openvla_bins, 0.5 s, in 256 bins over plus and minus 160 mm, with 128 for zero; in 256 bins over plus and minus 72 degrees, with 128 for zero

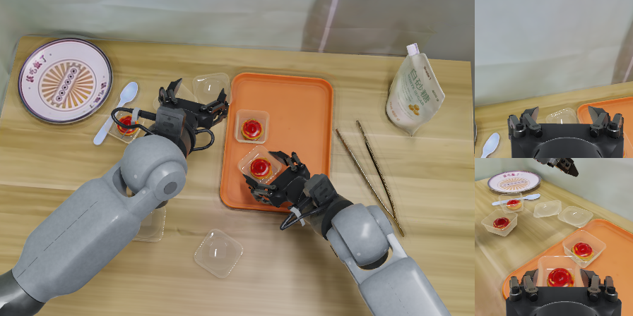R 41 14 1226, -51 -34 79, 73 -66 19, 68. L -66 -134 1166, 19 -56 81, 97 24 -7, 81. Camera 1223, 0 -30 -96

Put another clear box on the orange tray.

194 74 146 128 143 177 185 128 128 128 128 128 128 230
